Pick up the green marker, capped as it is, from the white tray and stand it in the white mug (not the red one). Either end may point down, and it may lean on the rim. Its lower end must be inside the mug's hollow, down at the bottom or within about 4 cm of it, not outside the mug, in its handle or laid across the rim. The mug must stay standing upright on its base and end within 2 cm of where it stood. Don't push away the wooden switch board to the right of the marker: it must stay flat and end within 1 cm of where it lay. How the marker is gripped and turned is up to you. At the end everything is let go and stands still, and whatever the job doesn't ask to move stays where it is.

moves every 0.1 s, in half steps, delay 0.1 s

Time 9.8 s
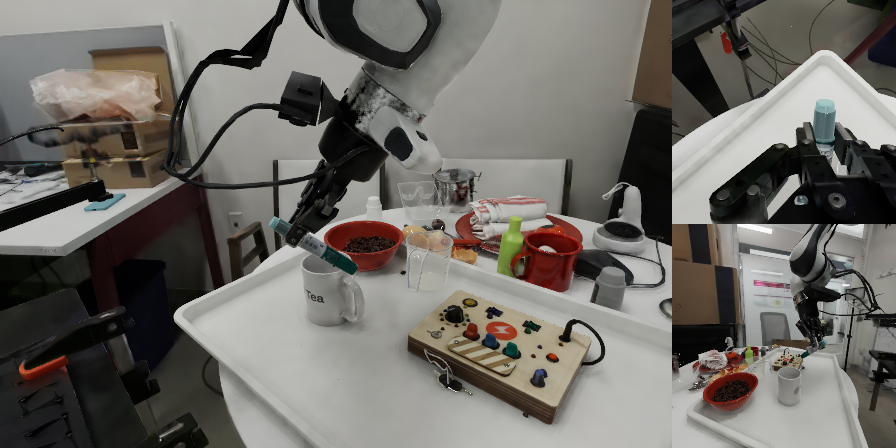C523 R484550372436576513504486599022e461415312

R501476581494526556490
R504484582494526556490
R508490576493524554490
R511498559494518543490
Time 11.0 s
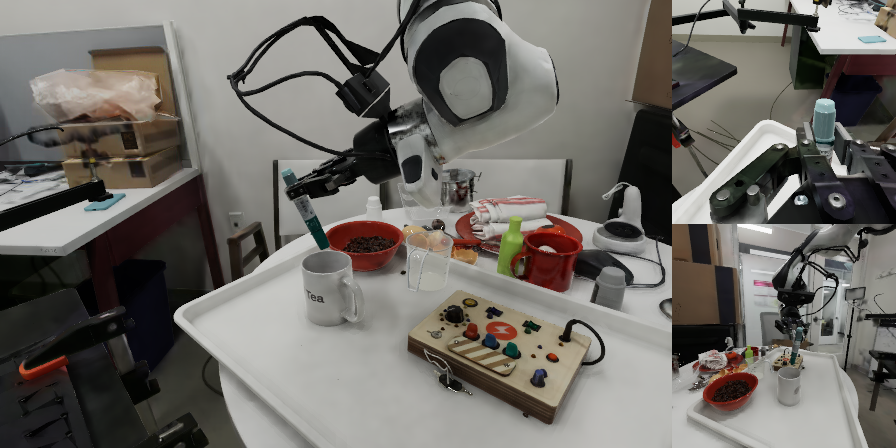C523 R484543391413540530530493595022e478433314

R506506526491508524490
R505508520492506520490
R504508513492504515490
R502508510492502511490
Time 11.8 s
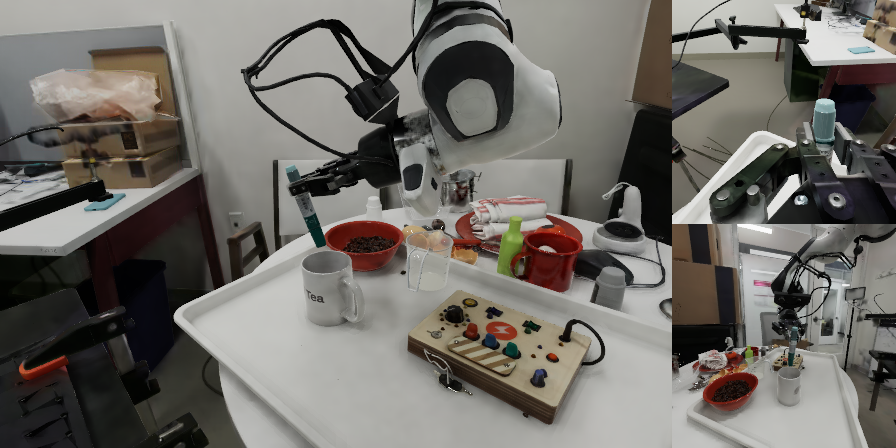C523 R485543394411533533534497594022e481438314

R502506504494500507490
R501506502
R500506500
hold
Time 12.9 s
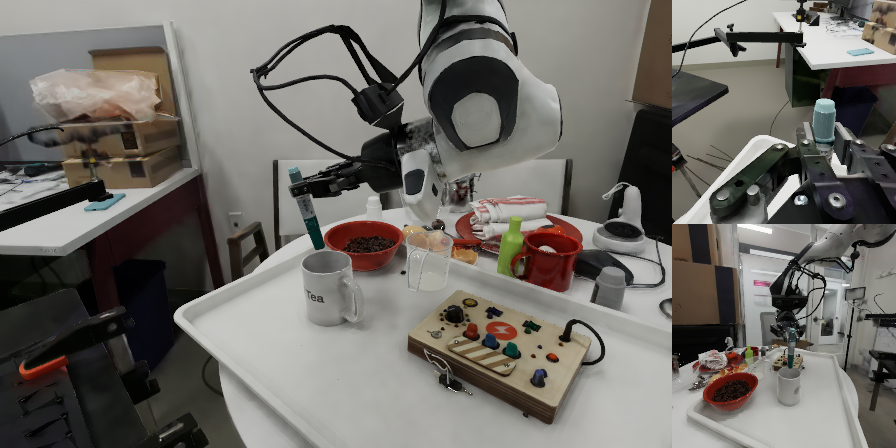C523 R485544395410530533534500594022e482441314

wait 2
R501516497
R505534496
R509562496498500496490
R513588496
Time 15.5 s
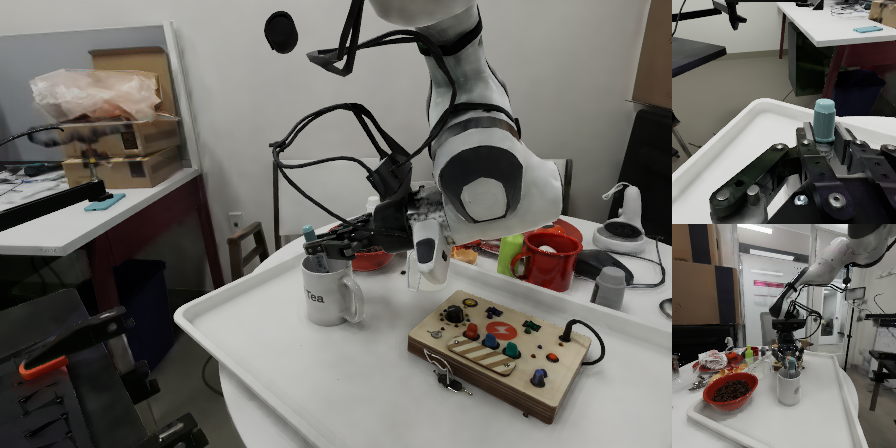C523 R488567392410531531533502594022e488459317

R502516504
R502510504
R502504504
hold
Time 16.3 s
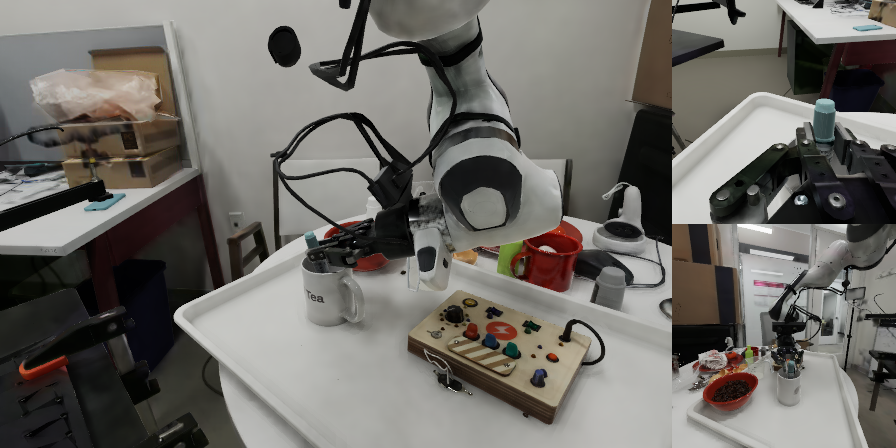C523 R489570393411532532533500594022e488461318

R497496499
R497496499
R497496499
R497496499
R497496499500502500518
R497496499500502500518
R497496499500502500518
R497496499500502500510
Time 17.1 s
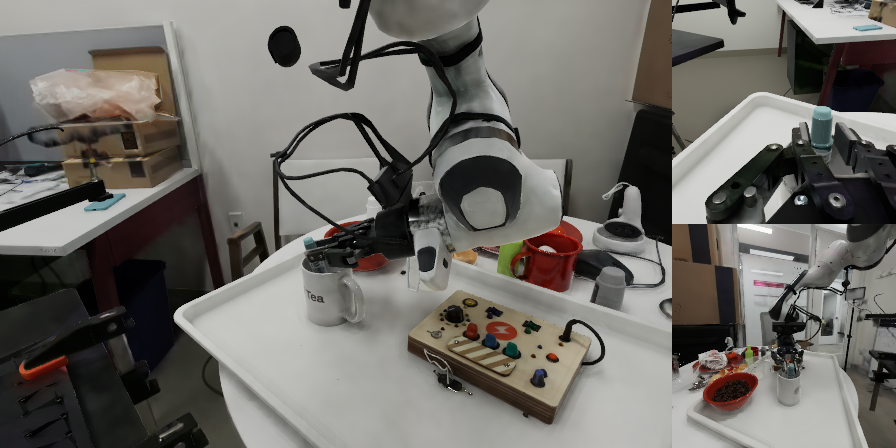C523 R489570393411532532533500594038e488461318

hold
hold
hold
hold
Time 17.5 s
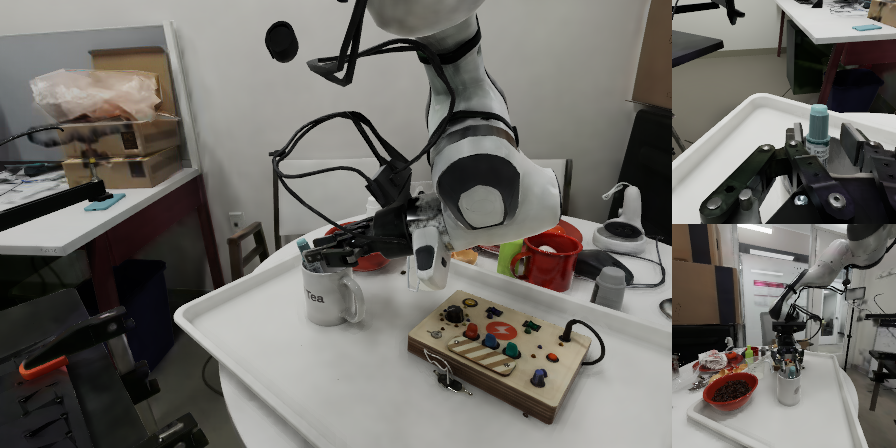C523 R489569393411532532534500594040e488460318

hold
hold
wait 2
R515484495
R531468490
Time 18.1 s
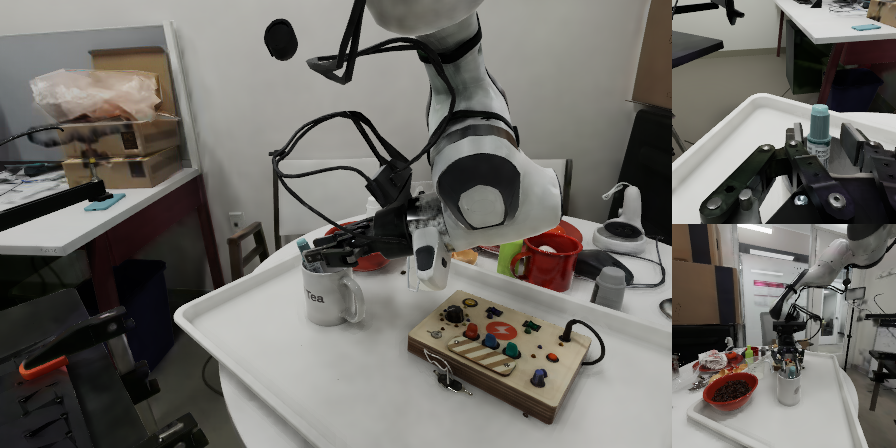C523 R489569393411532532534500594040e488459318

R544444486
R551424482
R550412483
R545406483
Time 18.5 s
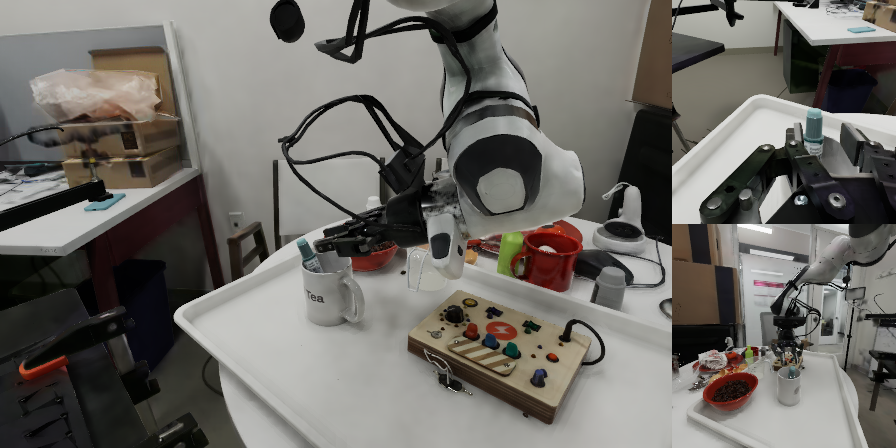C523 R495561390412533534535498594040e488455315

R536414487495496504540
R527420492495496504540
R516446497495498504540
R508468498495498504536
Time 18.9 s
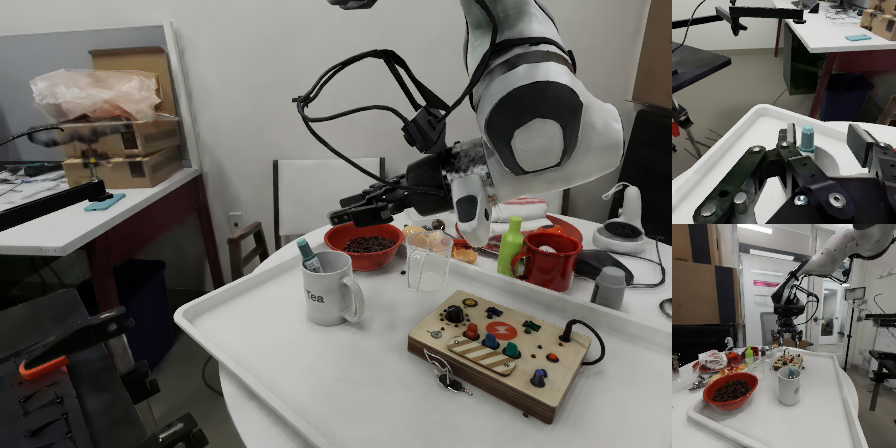C523 R500551389412534533535497594056e487451314

R502484499496498506526
R497492499494498507518
R497494499494498507509
R497494499494498507500
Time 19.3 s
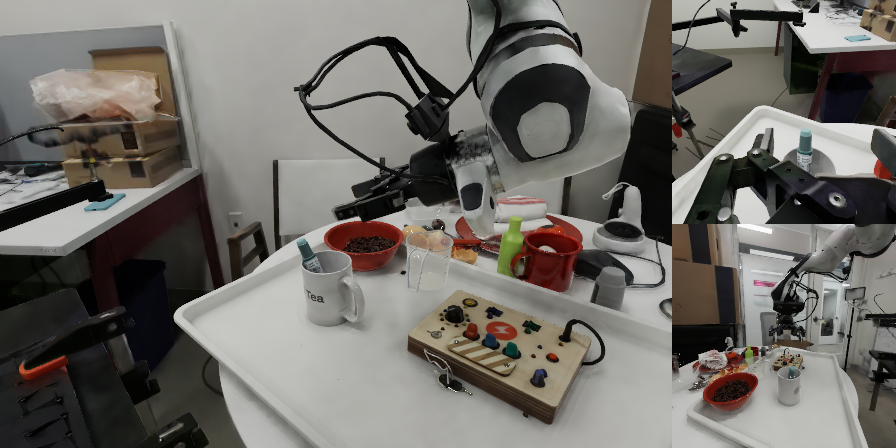C523 R501549389412534533534498594087e486449313

R500496500496498506500
hold
R505502502
R506504504
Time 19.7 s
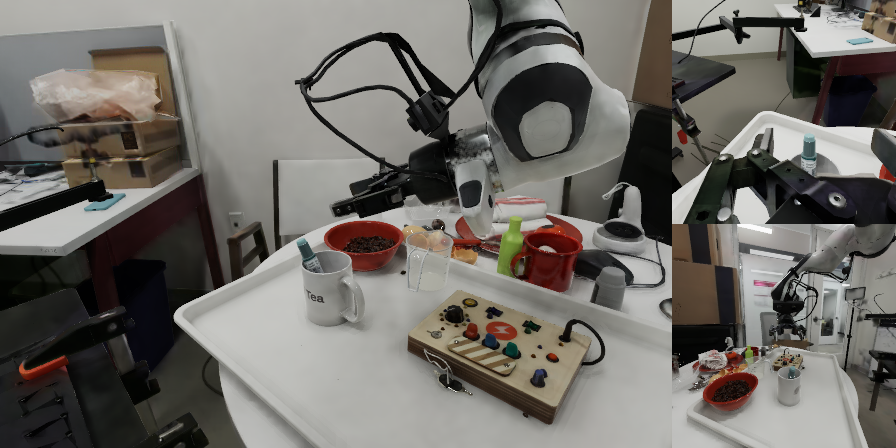C523 R500548388411532532534500594087e486450313

R504506503
R501504502
hold
hold
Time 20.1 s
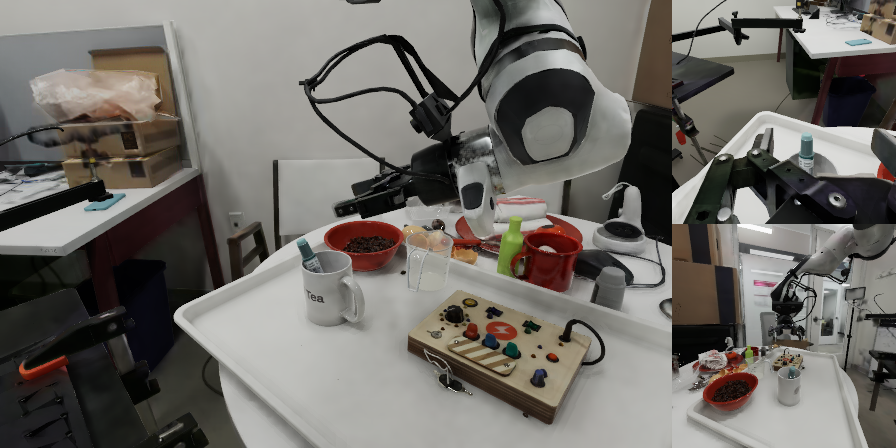C523 R501548389411531532534500594087e487451314

hold
hold
hold
hold
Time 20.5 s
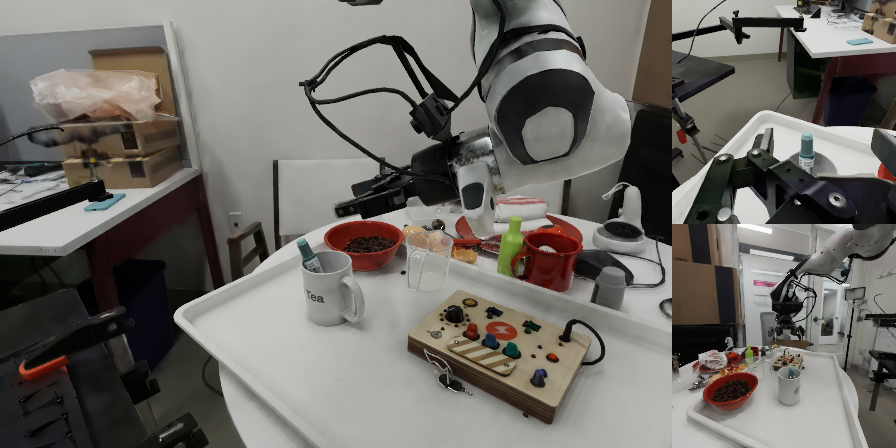C523 R501548389411532532534500594087e487451314

hold
hold
hold
hold
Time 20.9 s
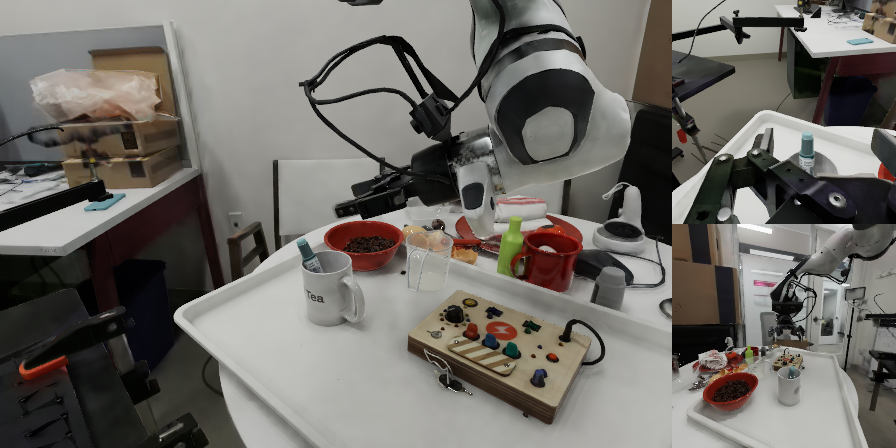C523 R501548389411532532534500594087e487451314

hold
hold
hold
hold
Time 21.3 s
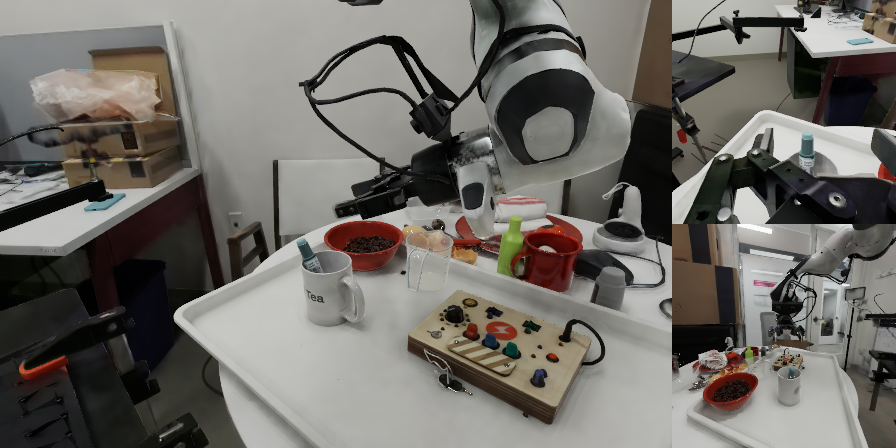C523 R501548389411532532534500594087e487451314

hold
hold
hold
hold
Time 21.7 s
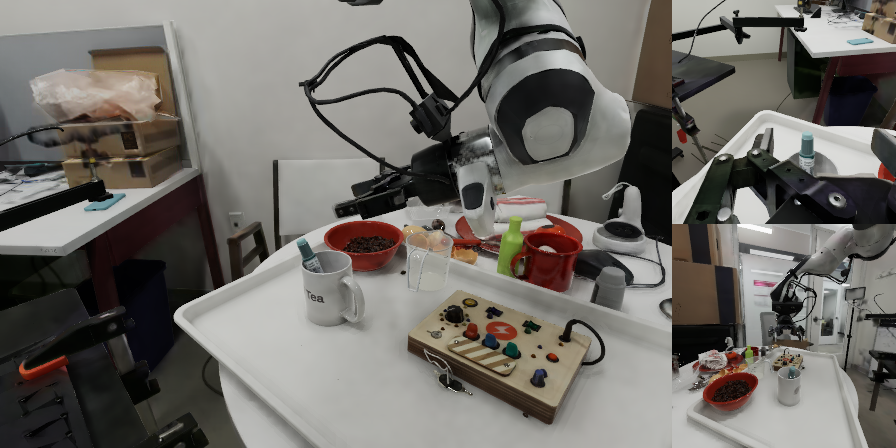C523 R501548389411532532534500594087e487451314

done
